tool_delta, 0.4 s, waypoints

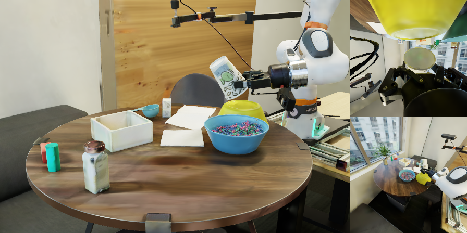R 179 287 1169, -99 14 4, -4 -2 -100, 82. Camera 431, 0 32 95, 100 0 0

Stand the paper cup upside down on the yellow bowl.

R497485495504497497499
